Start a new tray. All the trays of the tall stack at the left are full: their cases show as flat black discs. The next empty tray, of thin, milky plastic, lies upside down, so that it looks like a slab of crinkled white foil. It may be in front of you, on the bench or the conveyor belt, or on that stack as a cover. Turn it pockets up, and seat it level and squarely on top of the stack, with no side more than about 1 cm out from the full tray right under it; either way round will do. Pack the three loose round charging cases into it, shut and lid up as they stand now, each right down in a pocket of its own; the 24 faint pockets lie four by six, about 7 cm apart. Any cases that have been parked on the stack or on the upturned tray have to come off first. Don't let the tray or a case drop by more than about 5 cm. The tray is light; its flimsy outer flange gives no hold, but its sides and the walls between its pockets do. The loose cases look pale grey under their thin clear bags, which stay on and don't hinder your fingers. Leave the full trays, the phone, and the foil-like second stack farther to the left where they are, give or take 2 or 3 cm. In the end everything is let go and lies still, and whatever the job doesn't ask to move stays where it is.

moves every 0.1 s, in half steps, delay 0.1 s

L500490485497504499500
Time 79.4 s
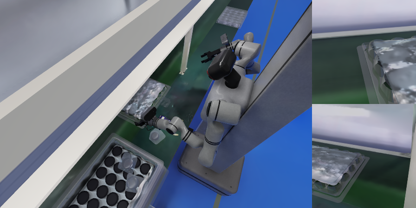C554 R591700504418557510513502599064e655680452 L471732387438561549563501578065e563689314

L500478472497506497500
L496454437491512495500
L500436414485520491500e424426382
L497422391481524490500e418388367
L498416384481526490500
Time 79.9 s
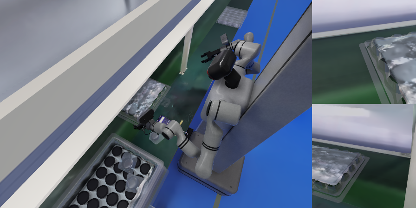C554 R591700504418557510513502599064e655680452 L471722374448568552571501570065e553679298

L498414378480524489500
L502418376480522487500
L505424375479516485500
L509434373477510481500
L512444370475504480500
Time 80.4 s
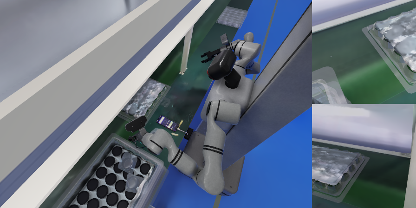C554 R591700504418557510513502599064e655680452 L472701342467582547584502555065e543647277

L513450367474498478500
L517460361471494477500
L517462361469492478500
L517462361468492479500
L515462362468490479500
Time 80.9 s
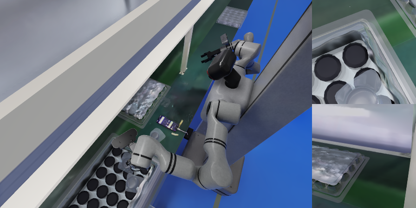C554 R591700504418557510513502599064e655680452 L476691306484596524582499558065e538626276

L513464372470490480500
L513466383474492483500
L506474420482494488500
L502482452488496492500
L499490481
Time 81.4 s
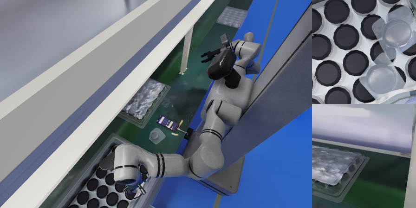C554 R591700504418557510513502599064e655680452 L480684277499600501577500564065e531615281

L499494496
hold
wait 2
L496516501
L495532504
L491556510
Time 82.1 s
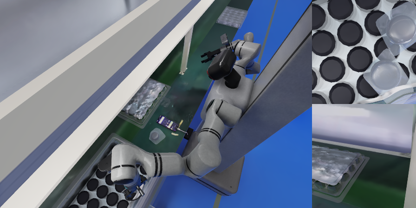C554 R591700504418557510513502599064e655680452 L479685276500600500577500564065e529616282

L490572513
L489578515
L487574516
L483550522
L480526530
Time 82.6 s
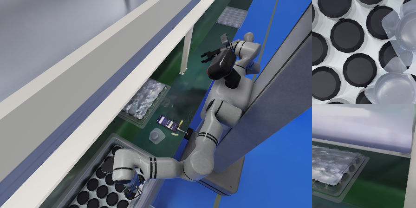C554 R591700504418557510513502599064e655680452 L476701279500600499577500564065e528625282

L475510529
L476508527
L488504518502500499460
L497502508502500499460
L502502499500500500460
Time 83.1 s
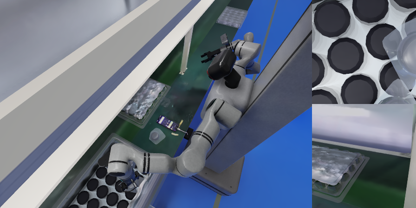C554 R591700504418557510513502599064e655680452 L471704285500600500577500564055e523628284

L501502502500500500460
L500500500500500500460
hold
L501484502
L501468502
L503446514
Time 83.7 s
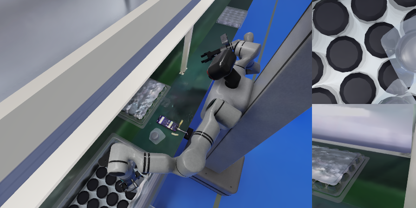C554 R591700504418557510513502599064e655680452 L472702285501600500577500564056e524627284

L510434526
L529460555
L546490576
L561508592
L561512598
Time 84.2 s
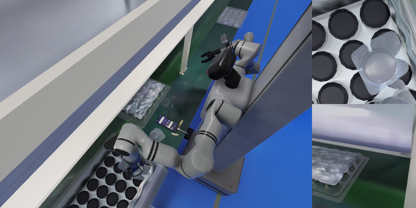C554 R591700504418557510513502599064e655680452 L479693299500600500576500564056e527623282

L559522603
L556530602502500499490
L549546595502498499490
L542560587503498501490
L531582572501494502490
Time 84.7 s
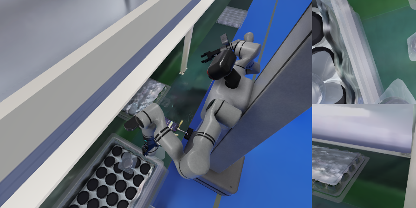C554 R591700504418557510513502599064e655680452 L494702324500600500574500567056e525628283

L522598560500492500490
L513612549502490499490
L508622542503488501490
L508618529503488501490
L506608526502492499490
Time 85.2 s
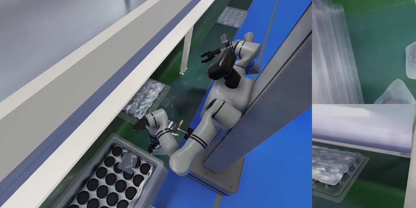C554 R591700504418557510513502599064e655680452 L498730336500600499567501574056e521646289

L503584514
L504562509
L500538504503500501514
L503524501502500499509
L500512500500500500507
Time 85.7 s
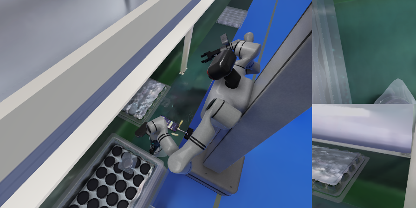C554 R591700504418557510513502599064e655680452 L498747338500600500565500576058e524657293

hold
L500494500
L500490500
L497466499
L497446499
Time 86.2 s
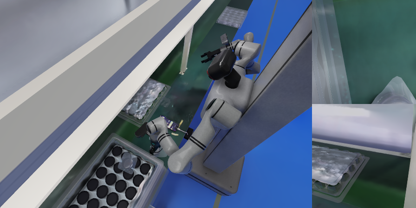C554 R591700504418557510513502599064e655680452 L499746338500600500565500576062e524656292

L493414494503502503500
L493392488504504505500
L487378473505504507500
L485372467506506509500e522422459
L479380454506506510500e538426456
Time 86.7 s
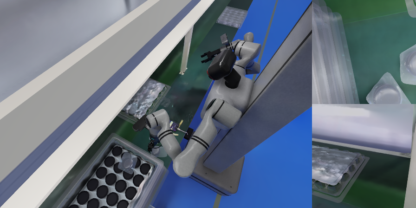C554 R591700504418557510513502599064e655680452 L497721336497600505568498574062e525643286

L478392446508508510500
L468412427508506510500
L459428415511504511500
L452448398511502511500
L447462390513504512500
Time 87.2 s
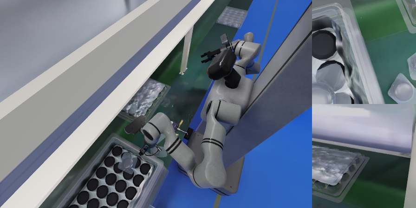C554 R591700504418557510513502599064e655680452 L487696320486598516575500567062e537630277

L447472396513502510500
L451478405512500508500
L464482437509502507500
L475486460507500506500
L487492484
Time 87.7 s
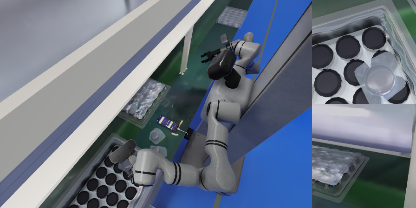C554 R591700504418557510513502599064e655680452 L475690297479594526577500564062e541630275

L497496497
hold
hold
L496508506
L489520511
L482542520
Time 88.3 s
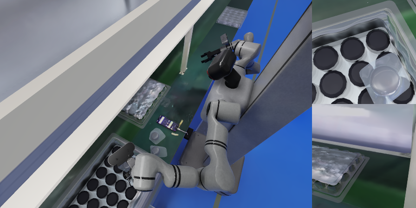C554 R591700504418557510513502599064e655680452 L473690296478594527577500564062e540631275

L476554527
L476552531
L476546531
L475530529
L477516529
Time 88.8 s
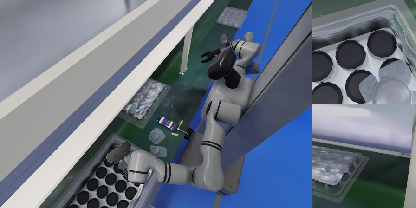C554 R591700504418557510513502599064e655680452 L468702303478594526577500564062e537637277

L476506527
L481504523
L488502513500502500460
L495502504500500500460
L500502500500500500460
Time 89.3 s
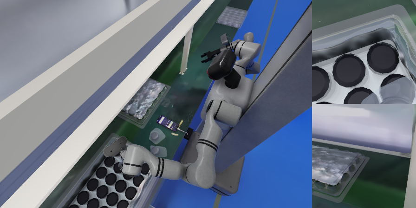C554 R591700504418557510513502599064e655680452 L464703308478594527577500563056e532639280

L500502500500500500460
L500502500500500500460
hold
L500486500
L500470500
L504444509
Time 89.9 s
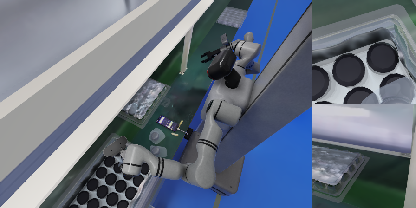C554 R591700504418557510513502599064e655680452 L464702308479594527577500563056e532638279

L508428520
L533460560
L555498594
L562528605
L552536602
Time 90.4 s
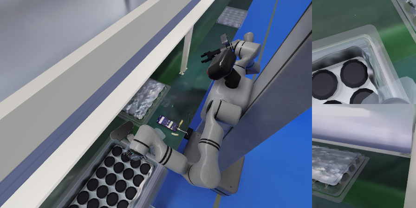C554 R591700504418557510513502599064e655680452 L472695322478594526577500564056e533635279

L533552597500506500490
L514562594501508502490
L492578587501506502490
L476590585501508502490
L467598584501508502490
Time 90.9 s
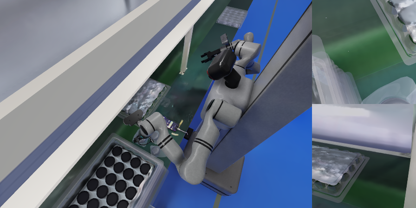C554 R591700504418557510513502599064e655680452 L477712346480594527579500561056e527646285

L467598584503508501490
L472600576503508501490
L475600566
L488586539
L497570519
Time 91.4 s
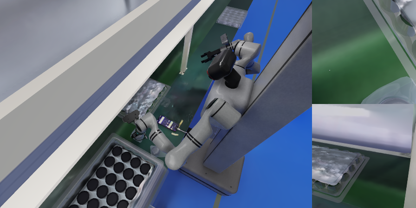C554 R591700504418557510513502599064e655680452 L470739363480594528582500557056e521662299

L499548503
L502532499
L498514501500502500514
L500504500497502499509
L498498501500500500507
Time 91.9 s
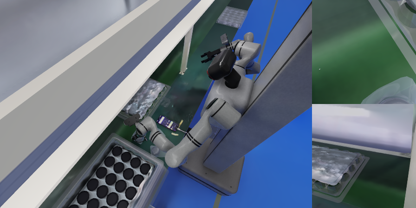C554 R591700504418557510513502599064e655680452 L470748364481594528583500557059e522667303

Le505508502
Le505508502
hold
hold
hold
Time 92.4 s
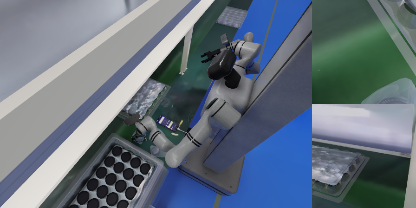C554 R591700504418557510513502599064e655680452 L470748364481594529583500556063e522667303

R488504496506496500460 L502484495
R475508493511492500460 L506468489
R448516484523484497460 L507446486501506502500
R429522479533478497467 L511430485502512506500
R409526472540472497479 L503442507510532513460
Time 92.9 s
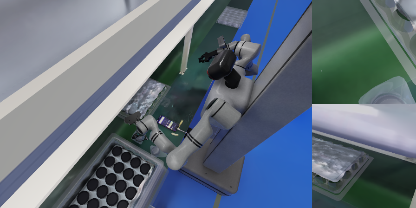C554 R584702502419557510504488599014e651683450 L471740363481593530584500554063e523664300

R401530469544468497494 L496464527515550520460
R397528468546466496500 L492472540517554521460
R400528471544468497500 L491472542518554523468
R403526474544468497500e472512479 L490474541514552524480
R409526477544468497500e486506486 L490478539512552525494
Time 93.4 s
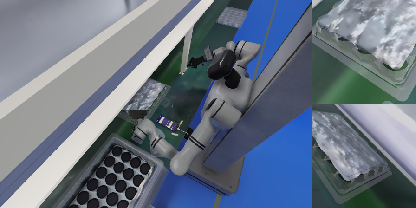C554 R559710494418557509474449582000e638690444 L470730371483585550598515509003e524661295

R422524484546468496500 L489480541508550529500
R428524488546468496500 L486482540505548533500
R432520491544468497500 L485488536498546538500
R437518493544466497500e509492533 L481492533494542539500
R443518497544466497500e517486547 L480498532490542545500
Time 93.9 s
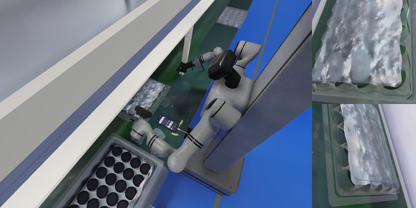C554 R539716490417556507451423541000e633691444 L467726380483579560583544465000e522662298

R450518505545466495500 L478502526488538550500
R448518504545466495500 L480502525486538551500
R444516499546466496500 L479504523486538551500
R445516498546466496500e486486546 L476502525486538551500
R445516498546464496500e484482552 L477504524486536551500
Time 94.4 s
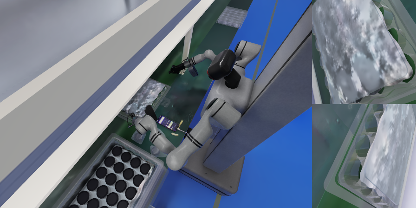C554 R525722489418557504443419489000e632689454 L461726387469575559536566434000e522664300

R448516504548466496500 L477502524486536551500
R444516501545466495500 L479504523486538551500
R447512498542468496500 L479502522487536548500
R453510502538472498500 L481504518489530543500
R468508500525482498500 L486502514493522531500
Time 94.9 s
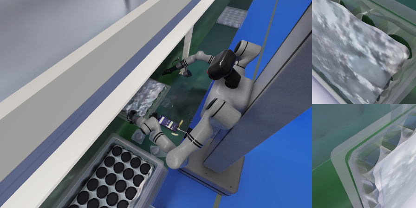C554 R511726489419559502451435441000e625686464 L455727393457565563479560423000e523666300

R479504502514488498500 L491502510495514519500
R491502499508494499500 L493500505499506509500
R496498500
hold
hold
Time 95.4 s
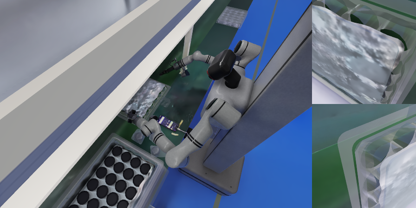C554 R508727489420559502455442432000e622684466 L453727394455561565466555424000e523666301

hold
R493510509 L489510500
R487520520 L479520502
R478530537 L465532505
R470536549502502499500 L454540510503500497500
R470538542 L461540516505500496500
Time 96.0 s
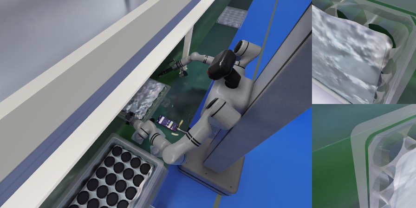C554 R505733494420560502455443431000e618683468 L447733393455562564464553423000e520666304

R470536527 L473536524507498495500
R474536510 L492540527505498496500
R476534499 L500538528
R480530493 L504532526
R482526492 L503528523
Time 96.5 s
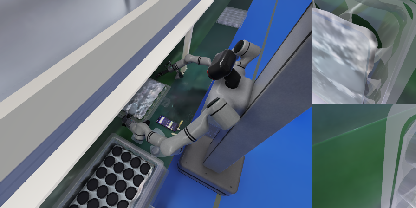C554 R499744499420560503455444431000e609681469 L442743397455561565465555424000e519672316

R487514494 L502514516
R494502496 L504504511
R498496501 L500498504
hold
hold
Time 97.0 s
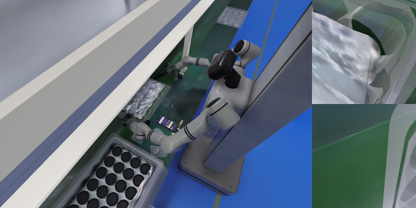C554 R497746498420560503455443431000e605681468 L442746399455561565465555424000e520674320

L501498504
hold
hold
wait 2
R494500491502502499500 L506504510502502499500
R489502483504504499500 L510506520
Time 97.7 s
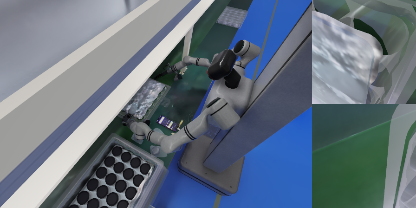C554 R497746498420560504454443432000e606681468 L442746400456561566465556425000e520674320

R488504477 L513504523
R491504478 L513502521
R497500476497492499500 L518498517499508498500
R500494474494488500500 L521492515499514496500
R515480464490484502500 L536478505500520494500
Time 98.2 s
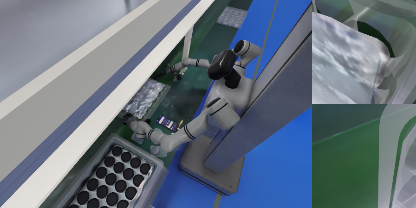C554 R496746497420560506453445430000e607682467 L442746401456561566465555425000e520674320

R528468456488482503500 L549464499500524496500
R550454443486478503500 L570448487500528496500
R566442434485474506500 L587440476502532495500
R579434423485472506500 L602434463502534495500
R587428417485470506500 L607426461502534495500
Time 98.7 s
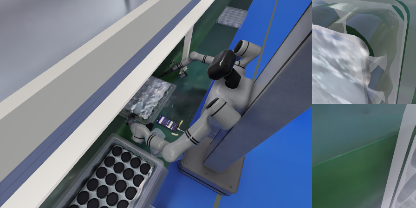C554 R508734489418557490466439429000e620682469 L455735394471563572451555432000e521668307

R591426416491464510500 L611422459501542504500
R592424413498460512500 L614420461503548512500
R591422411511456517500 L612422457503556523500
R591422411522450523500 L611422455501564534500
R591430416531448528500 L608428457503572544500
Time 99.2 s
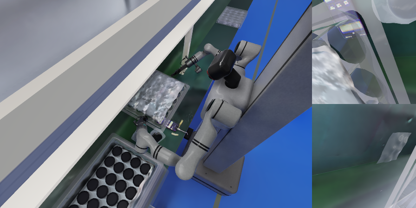C554 R532716474420550467497442418000e639679469 L479716381492562578419542458000e530660289

R587436422540446536500 L605434460505578554500
R573448434551446542500 L588446473507576564500
R560458446559446545500 L575454483510576573500
R540470460564448545500 L557468496513568575500
R523480471566452545500 L542482509515562574500
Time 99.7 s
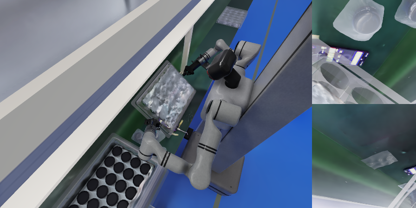C554 R550704463422544455549498413000e651677464 L496703370506561579405481523000e538657283

R511484480566454547500 L531488518516560576500e524544516
R509490485568454546500 L526490522516558576500e522546521
R507492491568454546500 L528490526514558578500
R507492491568454546500 L528492526513560579500
R507492491568454546500 L528492526511562580500
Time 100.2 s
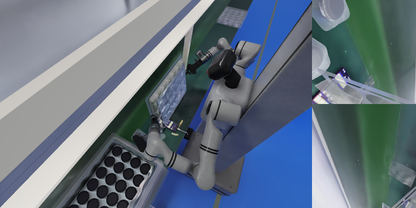C554 R554703465422543455561570463000e650678463 L500702372504558581468424556000e543666286

R506492489566454547500 L528490526509562581500
R502494488566454547500 L524492527509562581500
R499496487566456547500 L519496527509564581500
R489506489566460547500e470522489 L509504529509564581500
R481514490564462547500e466524486 L503512529509564581500e488530535
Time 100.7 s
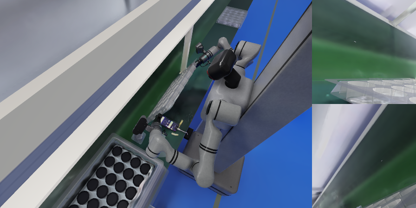C554 R555703468421543456525588540000e647680462 L501703376504558581562435544000e544671290

R469524493564464547500 L490524530507562581500e483530539
R462530498566466547500 L484532535507564581500
R457540505566470540500 L477542539504560574500
R453548506564472535500 L473548541502554568500
R454560508559472524500 L472558542501548560500
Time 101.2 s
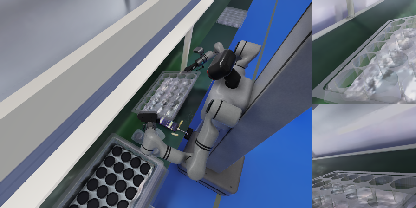C554 R547713474417540461479542588000e639685460 L493713381503560580600503494000e539676299

R454568508556472516500 L472566544499540550500
R453568511547476509500 L472566544497530536500
R453568511538480502500 L470568544496524527500
R452562509525486498500 L469562545496516517500
R452556509515492494500 L470554544496508506500
